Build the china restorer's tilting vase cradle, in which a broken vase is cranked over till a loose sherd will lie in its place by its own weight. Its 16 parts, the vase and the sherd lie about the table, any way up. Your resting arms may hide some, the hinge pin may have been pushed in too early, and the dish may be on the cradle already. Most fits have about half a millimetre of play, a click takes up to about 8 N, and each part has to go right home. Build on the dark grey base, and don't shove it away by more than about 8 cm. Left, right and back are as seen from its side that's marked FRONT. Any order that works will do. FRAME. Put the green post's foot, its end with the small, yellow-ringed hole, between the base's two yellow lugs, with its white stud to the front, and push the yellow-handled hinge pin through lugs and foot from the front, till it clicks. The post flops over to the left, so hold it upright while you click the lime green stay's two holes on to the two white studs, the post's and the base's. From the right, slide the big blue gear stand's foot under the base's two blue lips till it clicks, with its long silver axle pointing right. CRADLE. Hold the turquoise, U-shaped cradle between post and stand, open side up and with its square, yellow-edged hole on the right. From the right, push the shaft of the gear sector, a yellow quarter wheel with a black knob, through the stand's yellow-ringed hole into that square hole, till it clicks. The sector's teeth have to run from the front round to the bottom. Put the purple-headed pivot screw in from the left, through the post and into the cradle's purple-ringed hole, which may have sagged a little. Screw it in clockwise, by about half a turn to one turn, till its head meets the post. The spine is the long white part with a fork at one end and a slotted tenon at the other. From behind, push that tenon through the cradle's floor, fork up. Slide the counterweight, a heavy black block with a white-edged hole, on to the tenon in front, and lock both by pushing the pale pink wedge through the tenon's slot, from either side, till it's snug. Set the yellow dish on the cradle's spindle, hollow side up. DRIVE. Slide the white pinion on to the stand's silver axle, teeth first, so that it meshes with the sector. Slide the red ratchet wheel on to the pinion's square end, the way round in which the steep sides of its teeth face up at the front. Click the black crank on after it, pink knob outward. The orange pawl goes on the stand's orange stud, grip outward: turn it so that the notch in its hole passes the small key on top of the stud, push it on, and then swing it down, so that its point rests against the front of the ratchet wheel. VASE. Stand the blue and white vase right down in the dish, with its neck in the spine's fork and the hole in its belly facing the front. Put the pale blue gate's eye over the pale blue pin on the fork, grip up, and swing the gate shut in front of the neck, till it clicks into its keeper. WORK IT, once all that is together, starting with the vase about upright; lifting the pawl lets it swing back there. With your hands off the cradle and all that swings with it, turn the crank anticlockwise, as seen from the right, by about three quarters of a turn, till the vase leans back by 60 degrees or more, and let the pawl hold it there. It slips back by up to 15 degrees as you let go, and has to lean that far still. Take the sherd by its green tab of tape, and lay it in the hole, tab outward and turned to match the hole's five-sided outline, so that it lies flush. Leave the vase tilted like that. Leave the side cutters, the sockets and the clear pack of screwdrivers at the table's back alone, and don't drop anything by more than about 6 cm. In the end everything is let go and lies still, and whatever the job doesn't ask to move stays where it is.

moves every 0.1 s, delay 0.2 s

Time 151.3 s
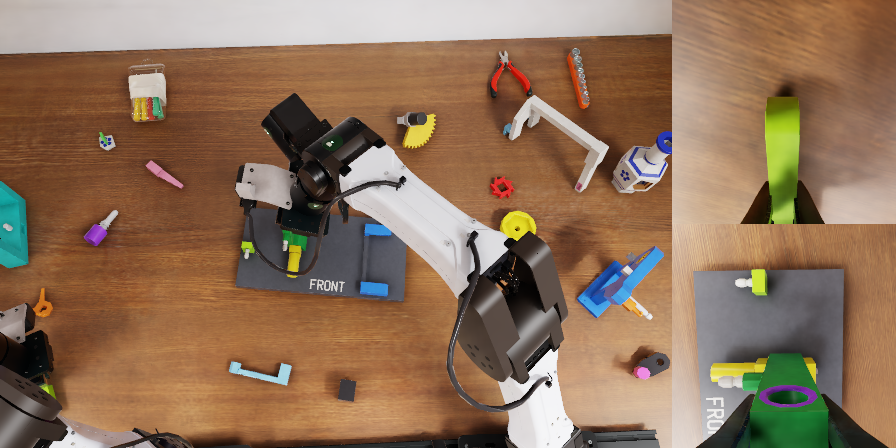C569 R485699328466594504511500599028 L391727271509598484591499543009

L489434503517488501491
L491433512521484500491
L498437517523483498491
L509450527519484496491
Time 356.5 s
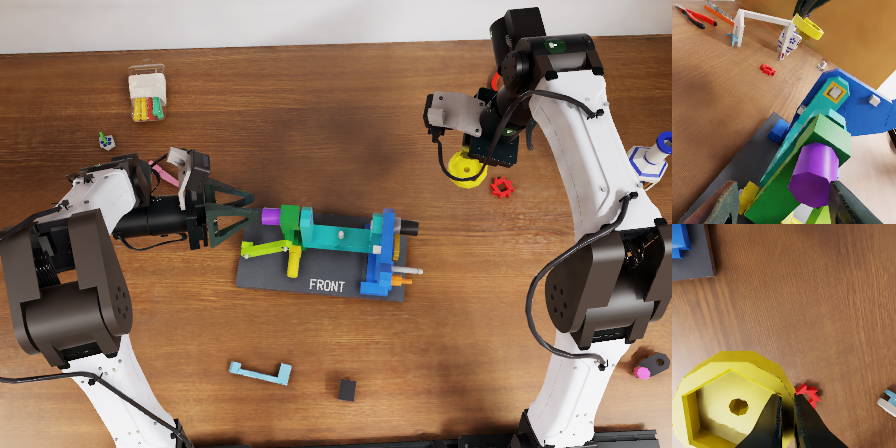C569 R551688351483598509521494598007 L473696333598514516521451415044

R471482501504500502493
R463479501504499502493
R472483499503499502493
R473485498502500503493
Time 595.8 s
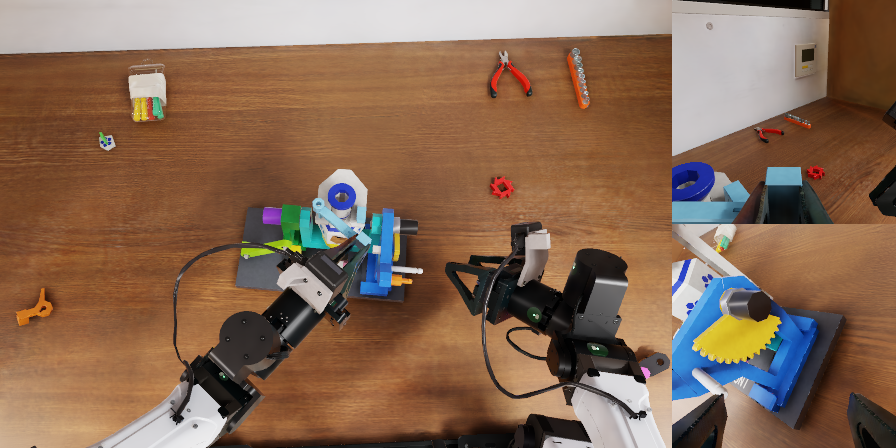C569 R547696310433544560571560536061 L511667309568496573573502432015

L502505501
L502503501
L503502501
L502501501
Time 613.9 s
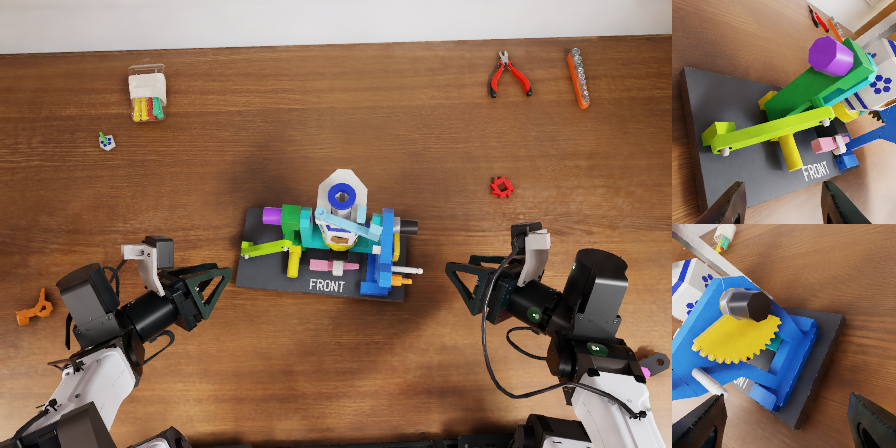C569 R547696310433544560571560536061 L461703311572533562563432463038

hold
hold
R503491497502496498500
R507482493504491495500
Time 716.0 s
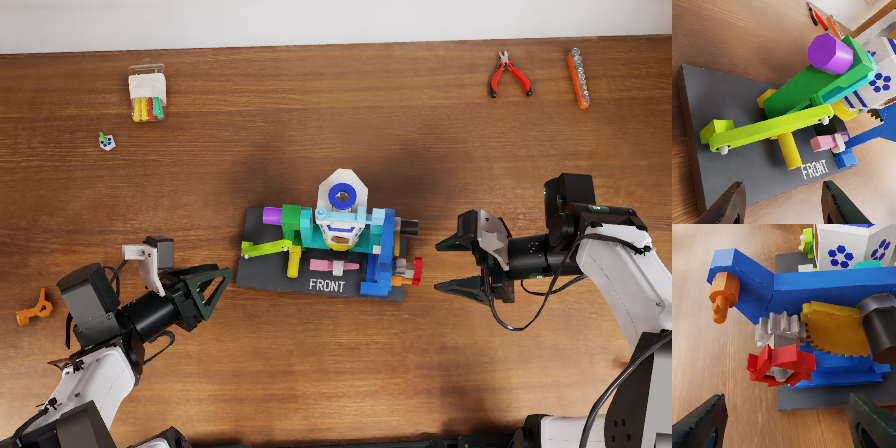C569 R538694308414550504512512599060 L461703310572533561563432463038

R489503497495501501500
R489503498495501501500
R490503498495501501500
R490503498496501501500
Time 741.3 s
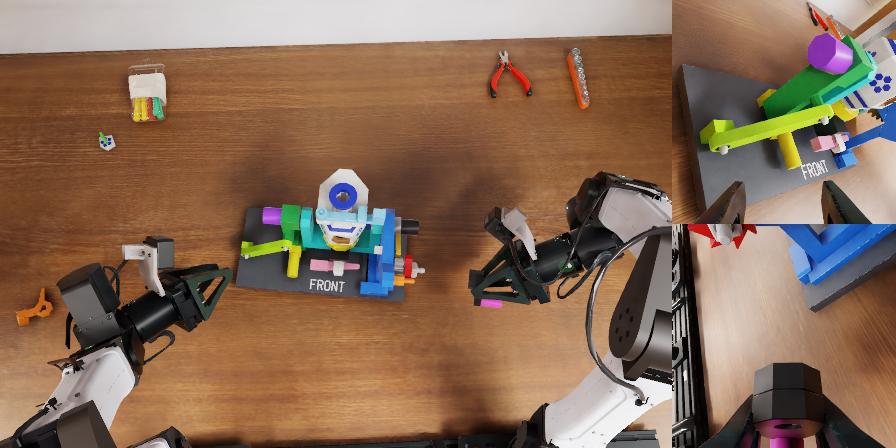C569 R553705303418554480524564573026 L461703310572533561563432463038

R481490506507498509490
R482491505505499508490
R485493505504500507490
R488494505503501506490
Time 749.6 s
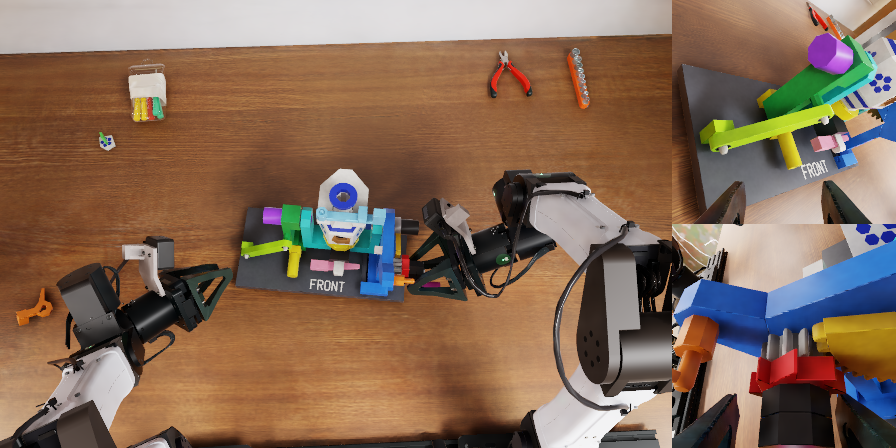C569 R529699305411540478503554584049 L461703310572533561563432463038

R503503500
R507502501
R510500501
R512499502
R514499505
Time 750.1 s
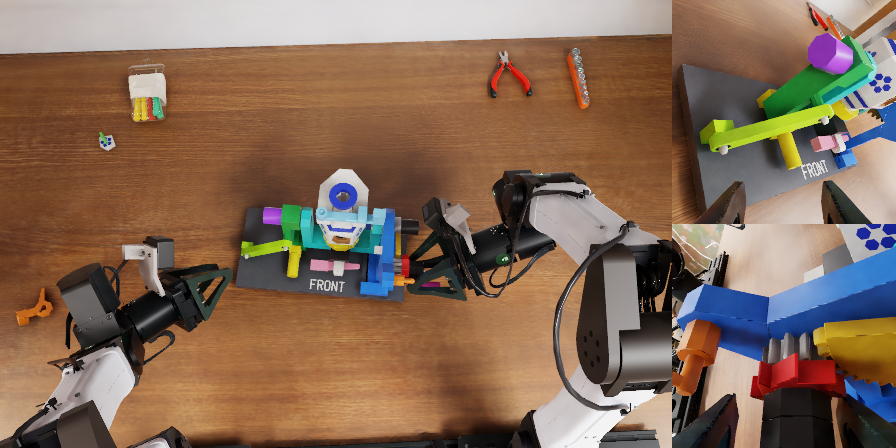C569 R529698305411539478503554584050 L461703310572533561563432463038

R514499507503499497500
R514499508503499497500
R514500508503499497500
R514501508502499498500
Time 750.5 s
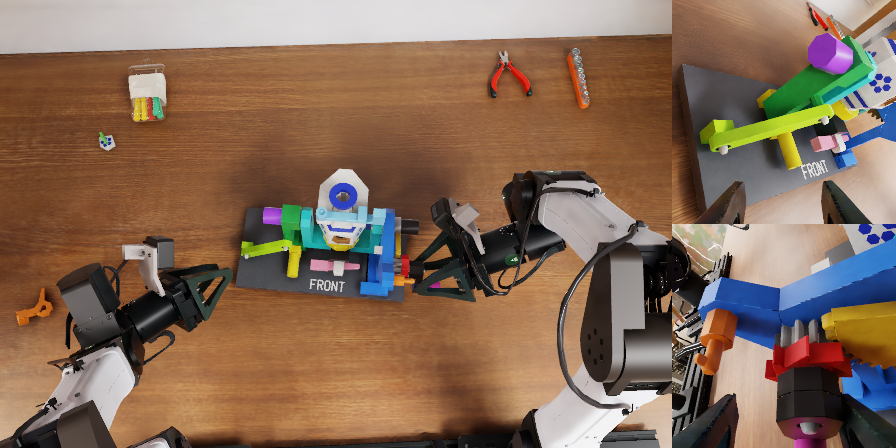C569 R532697304411539478504555583050 L461703310572533561563432463038

R513502508502498498500
R513503507502498498500
R510505506502498498500
R508505505
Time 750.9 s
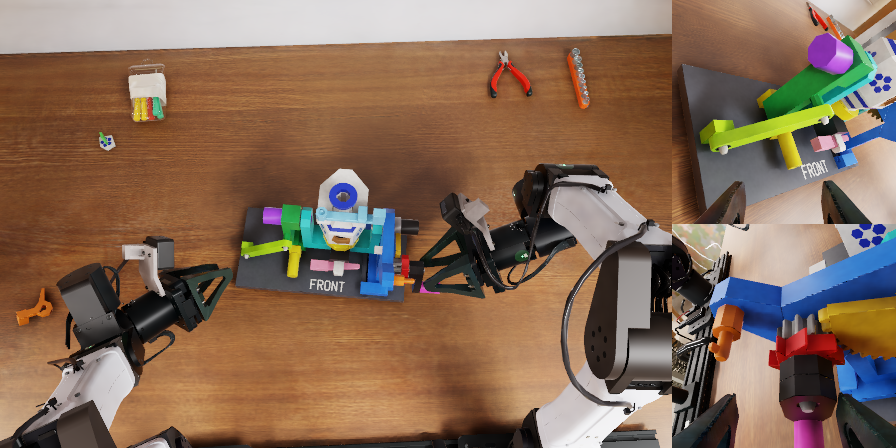C569 R535695305411540478504555584050 L461703310572533561563432463038

R506506505
R506505505
R506505505
R505505505
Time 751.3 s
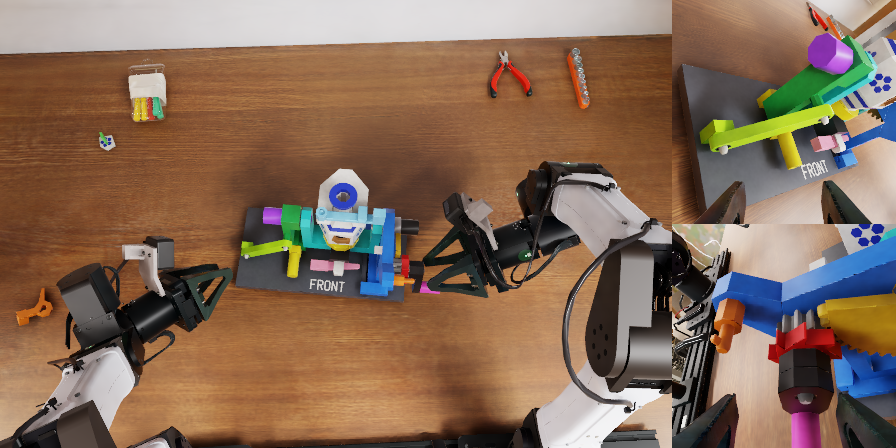C569 R535695306411540478503553585050 L461703310572533561563432463038

R504505504
R503503502
R502501501
hold
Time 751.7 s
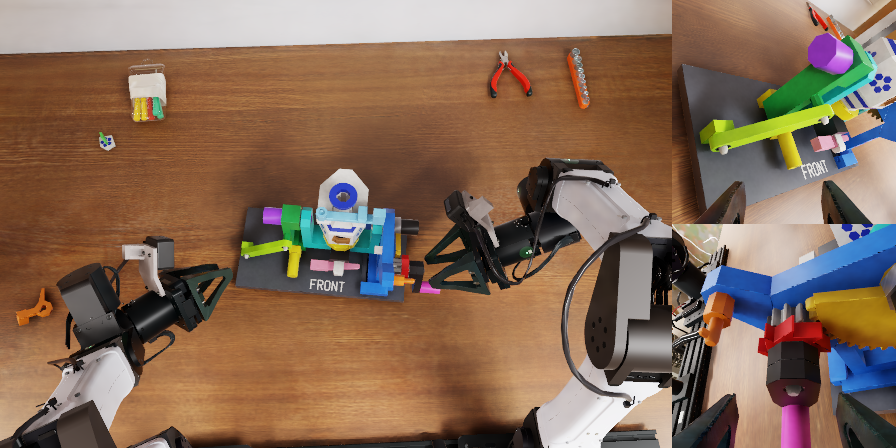C569 R536696307412541478504553585050 L461703310572533561563432463038

hold
hold
R511503510503501499500
R522506520506502497500
R527508523508502497500
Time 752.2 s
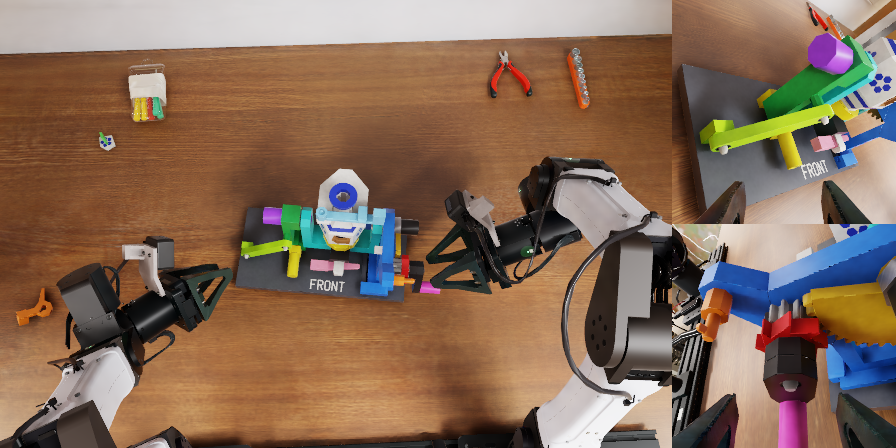C569 R537696307412542478504553585050 L461703310572533561563432463038

R513519517502502496500
R497531511496503495500
R489536509491504494500
R481536501483506495460
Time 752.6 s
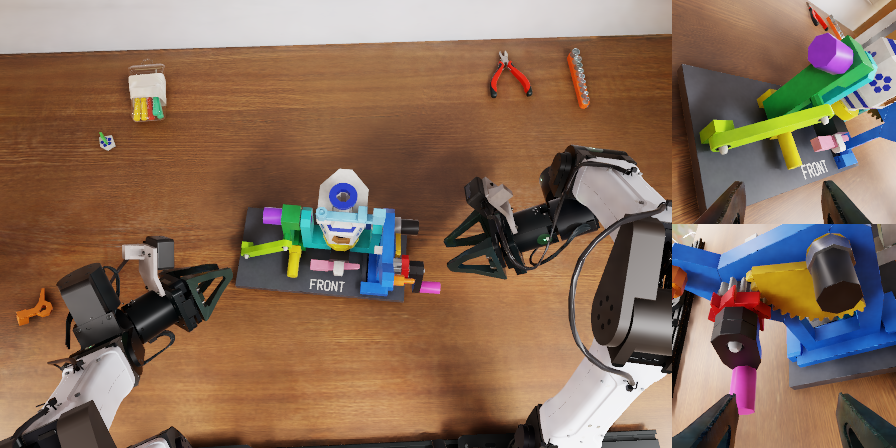C569 R544700315413546485509547588050 L461703310572533561563432463038

R478536495480507496460
R479533490479507497471
R483523489481506498489
R485518490484506499500
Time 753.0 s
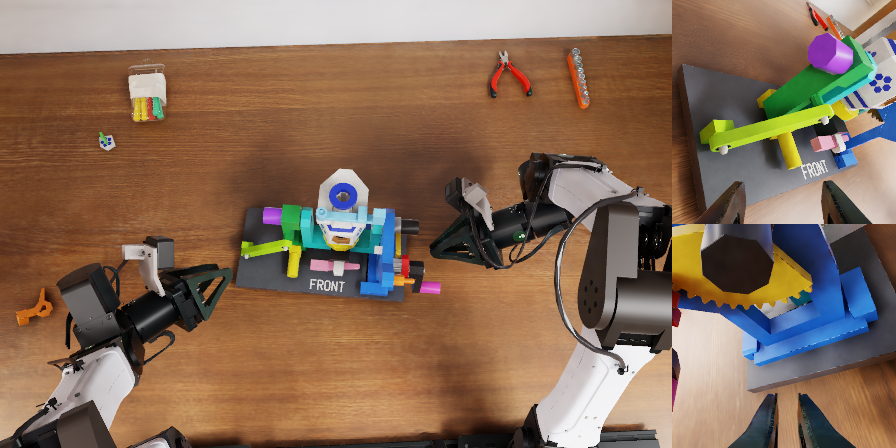C569 R540712319415550485515552584005 L461703310572533561563432463038

R485516491487505499500
R484515490488504500500
R485513489488504500500
R487509490490503501500
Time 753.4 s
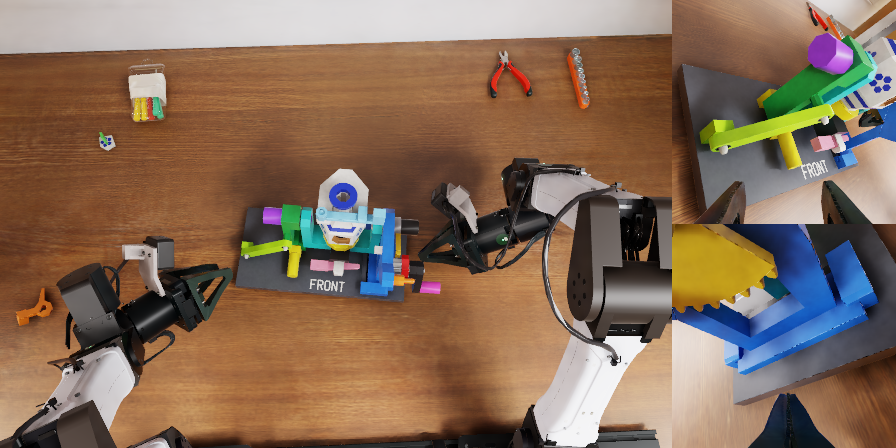C569 R537718319416551484521559578000 L461703310572533561563432463038

R487506490491503501500
R486504491493502502500
R485504491494501502500
R485503491494501502500
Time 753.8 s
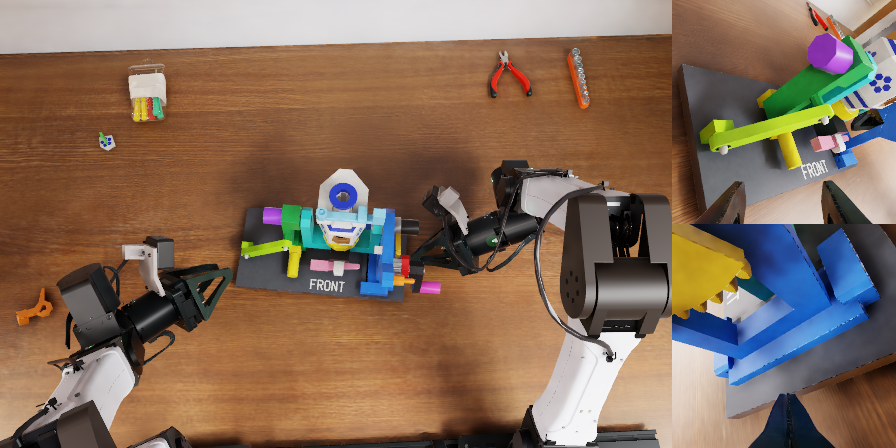C569 R534721319416552483524563574000 L461703310572533561563432463038

R487503490494501502500
R490502489494501502500
R493502490495501502500
R494502491496501502500
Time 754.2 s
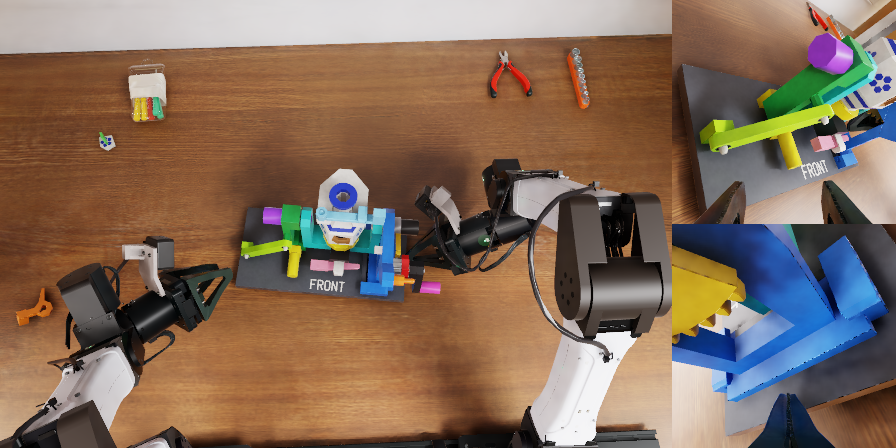C569 R532721319416552483524564573000 L461703310572533561563432463038

R494502491497500502500
R494501490497500502500
R495500493497500502500
R497499497
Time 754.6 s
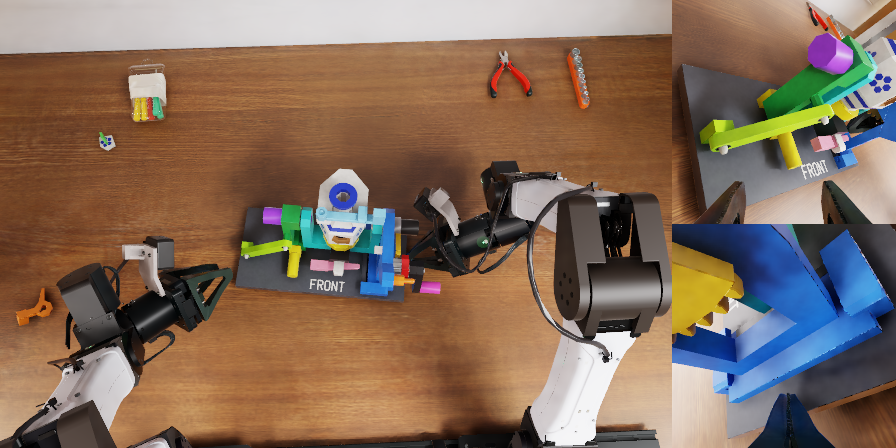C569 R531722318416551482525566571000 L461703310572533561563432463038

R498499499
hold
hold
hold
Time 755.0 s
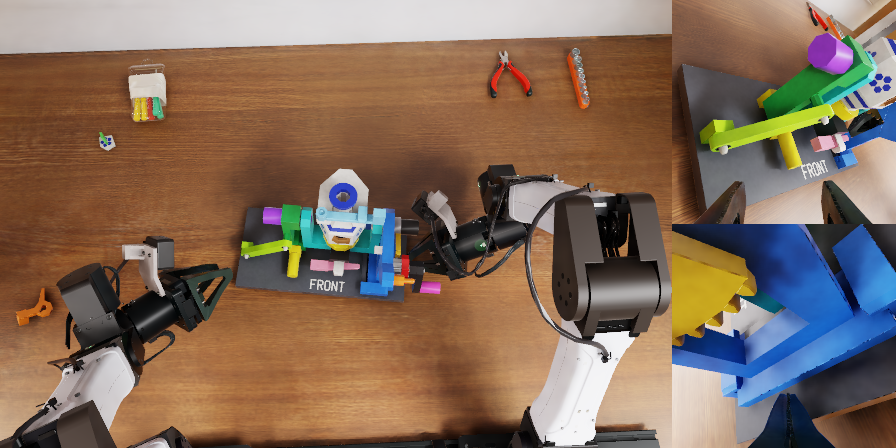C569 R530721317415549481524568570000 L461703310572533561563432463038

hold
R497500501
R494500501
R491500501
R490499500
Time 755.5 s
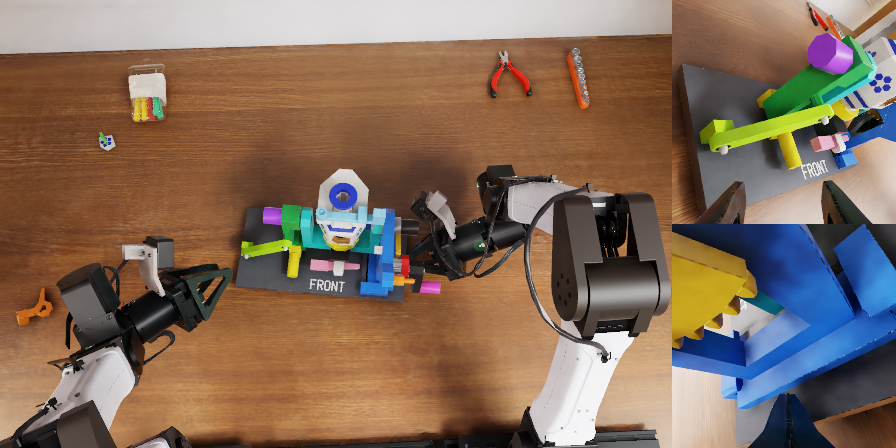C569 R529722317415549481524567570000 L461703310572533561563432463038

R491497500500500501500
R491495500500500502500
R488493500501499503500
R486491500502498504500
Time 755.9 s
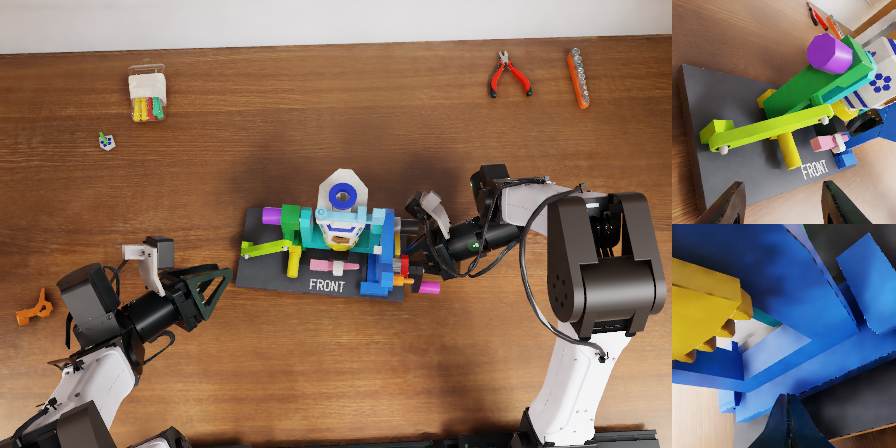C569 R527722317415549482524568569000 L461703310572533561563432463038

R485489500503497505500
R482488500503497506500
R483488500503497506500
R483488500504497506500
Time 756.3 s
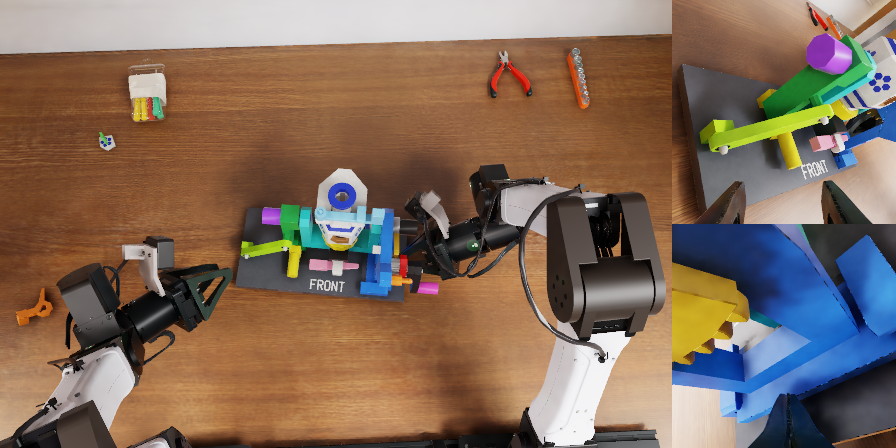C569 R527722317414548482524569568000 L461703310572533561563432463038

R483488500504496506500
R484488499504496505500
R483488500504496505500
R484489500504496505500
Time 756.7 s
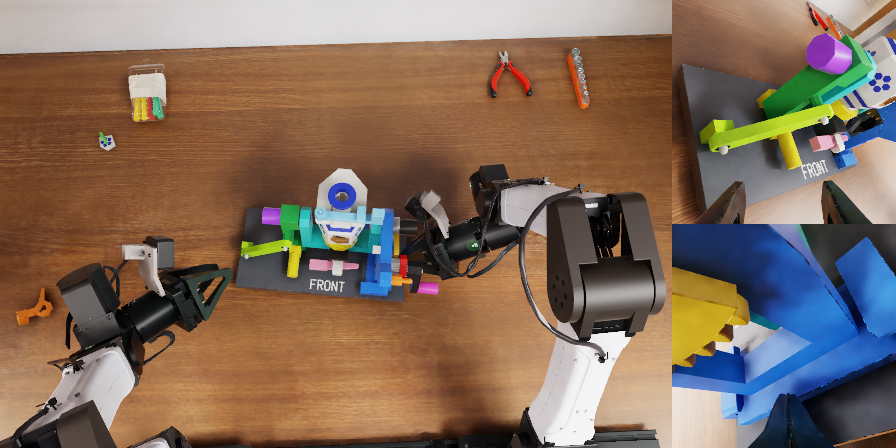C569 R527722317414548482524570568000 L461703310572533561563432463038

R484489500504496505500
R484489500504496505500
R484489500504496505500
R484489500504496505500
R484489500504496505500
R484489500504496505500
R484489500504496505500
R490491499504497504500
R495493499504497503500
R498494499503497502500
R501495499503497501500
R504497500503498500500
R507498503503499499500
R510500503503500498500
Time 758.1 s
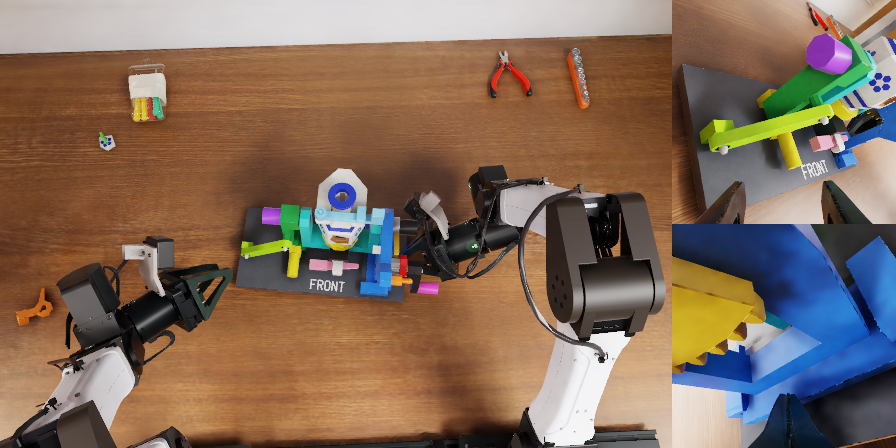C569 R527721316414547481522569569000 L461703310572533561563432463038

R511501504503500498500
R512502504502501497500
R511501504502500497500
R508501503502500497500
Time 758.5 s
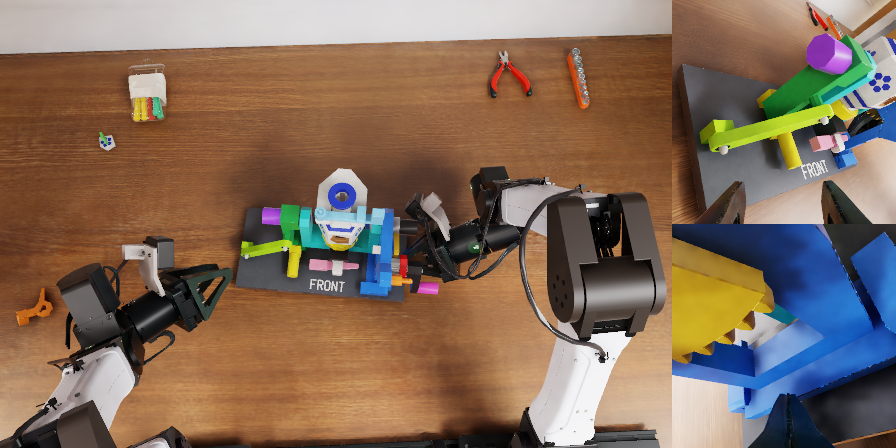C569 R527721316414547481522569569000 L461703310572533561563432463038

R507501504502500498500
R506500504
R506500504
R506500504
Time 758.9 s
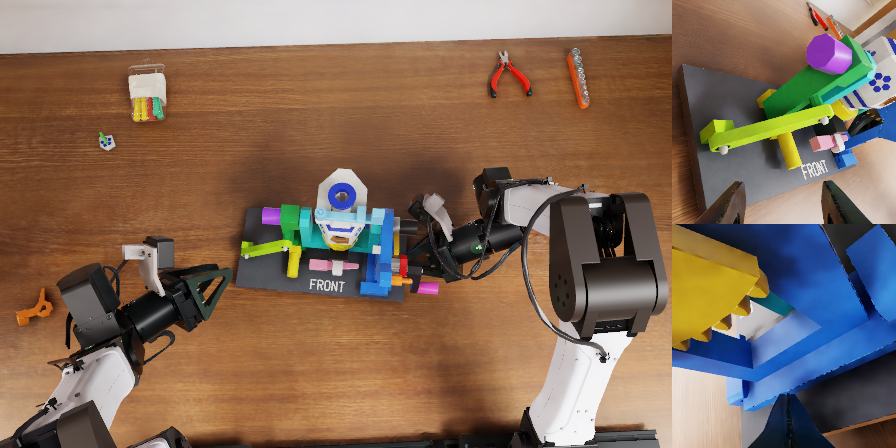C569 R528721316414547481522569569000 L461703310572533561563432463038

R505500504
R503499503
R501499503
R501499503
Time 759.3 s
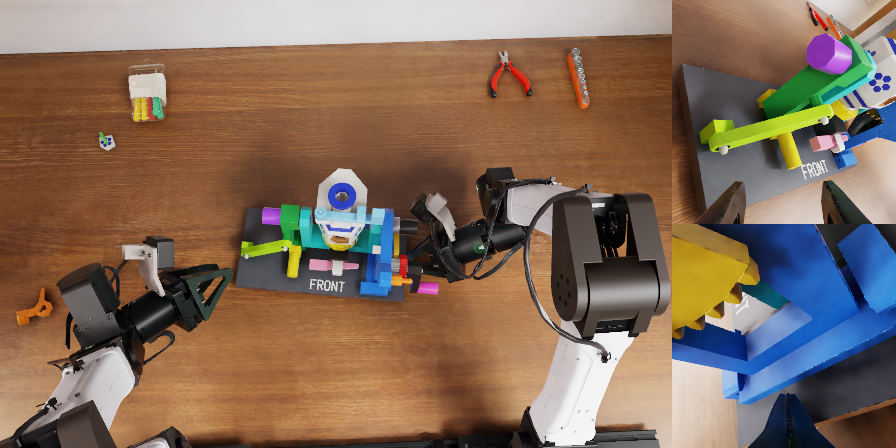C569 R529722316415549481523568569000 L461703310572533561563432463038

R500498504
R500498503
R500499502
hold
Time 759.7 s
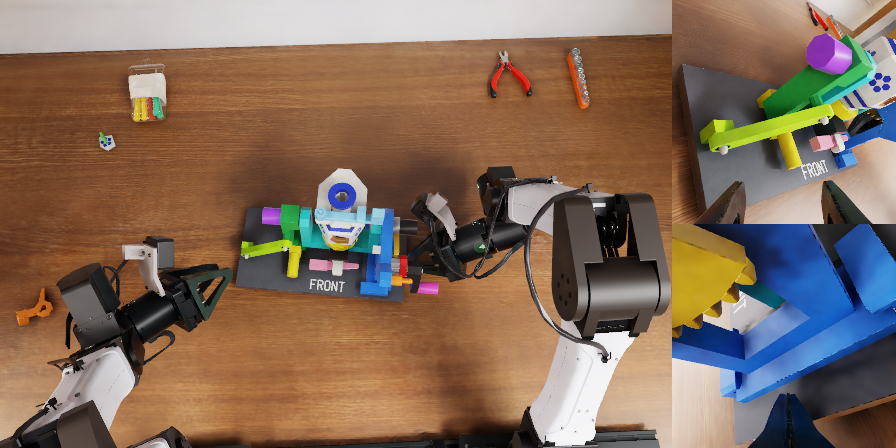C569 R530722317415549482524567570000 L461703310572533561563432463038

hold
L485498499496496499500
L470497499491493498500
L472491504497494501500
L470488515500494503500
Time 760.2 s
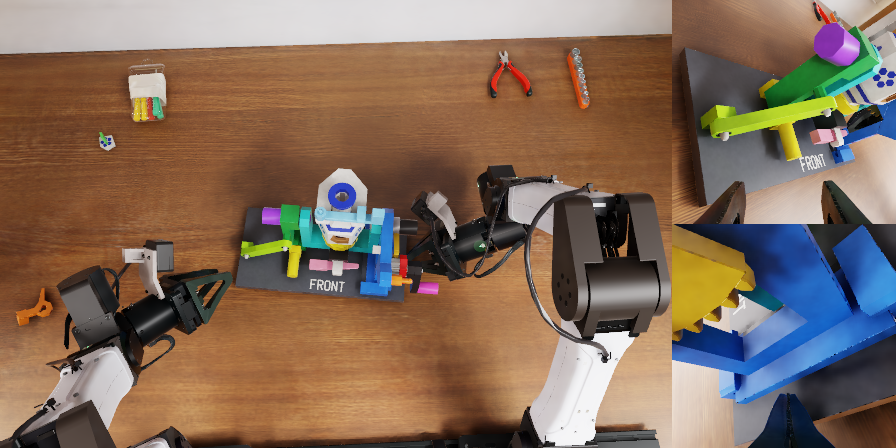C569 R530722317415549482524567570000 L459705308572536560561426471038

L470493516494492500500
L464497518488488498500
L462499518485486498500
L461501516483485497500
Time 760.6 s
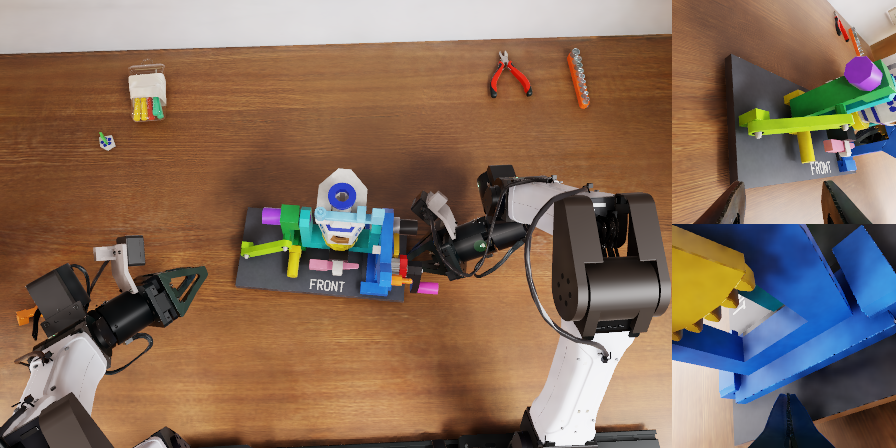C569 R530722317415549482524567570000 L450703311567540563562423483038

L461502514481484496500
L460503512481483496500
L460504511481483496500
L459505509480483496500
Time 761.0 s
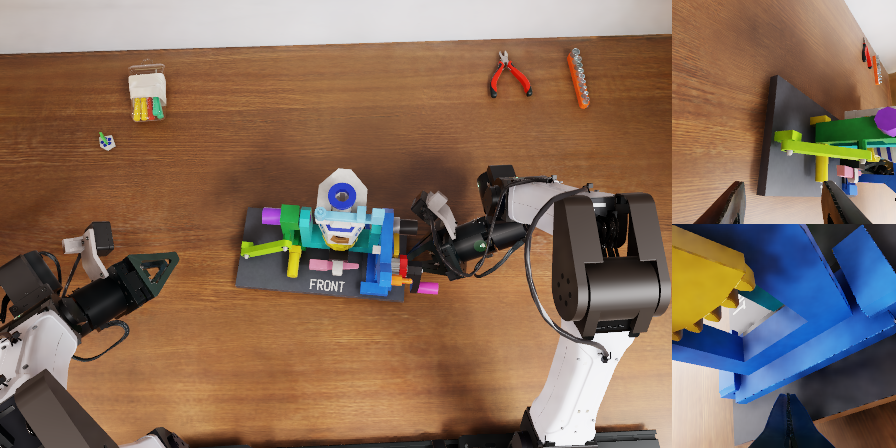C569 R530722317415549482524567570000 L439703315560548564558419506038

L459505507480483495500
L459505506481482495500
L459505504481482496500
L460506502480482495500
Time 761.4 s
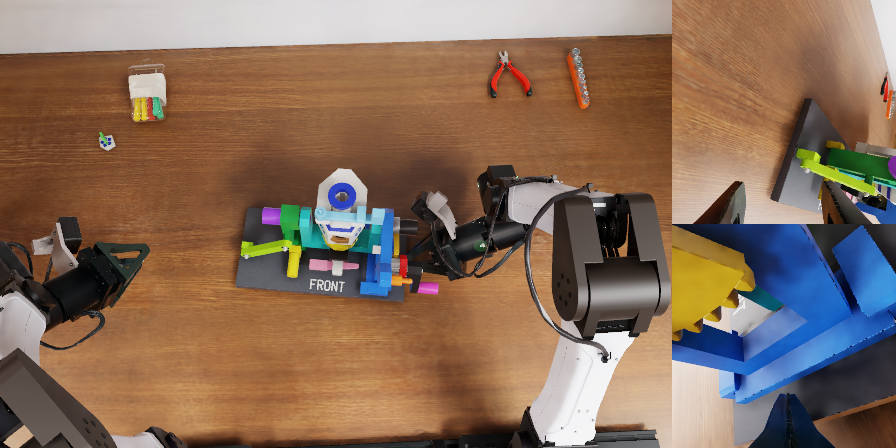C569 R530722317415549482524567570000 L428704316553557563550419531038

L459506500480482495500
L459507499481481495500
L459507497481481496500
L461507495480481495500
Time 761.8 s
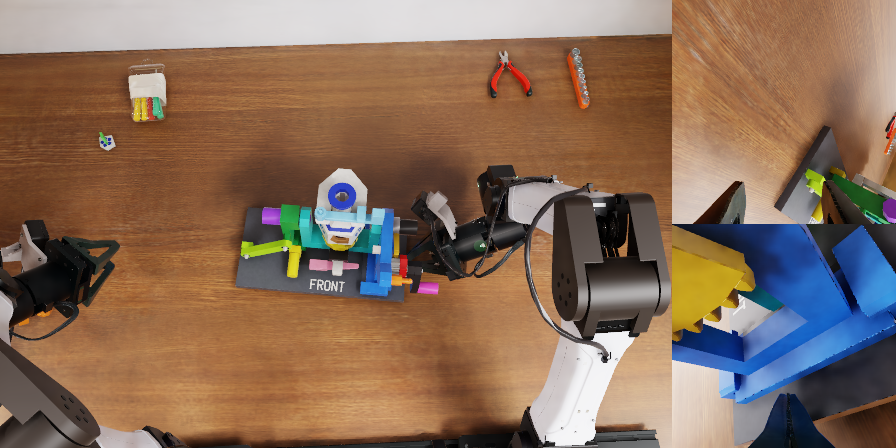C569 R530722317415549482524567570000 L417705317547565559538424554038

L461507493480481495500
L461507491480481495500
L461508489480481495500
L461508488480481496500
